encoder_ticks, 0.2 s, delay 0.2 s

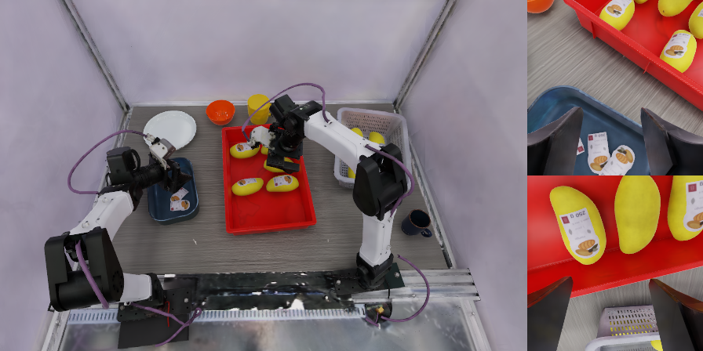R joints 27 111 98 -61 -7 -51, 369 -122 139, 18 23 -96, 97 -19 14, 76. L joints 4 80 43 2 50 28, 356 213 153, 59 -72 -37, -78 -63 0, 58. Camera -162 21 923, 52 -6 -85, -11 -99 0
2354,3307,3159,1351,1974,1465,76,2098,2954,2534,2075,2614,2366,58

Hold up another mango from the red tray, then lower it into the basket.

2419,3397,3195,1302,1939,1363,77,2097,2954,2531,2074,2615,2370,58
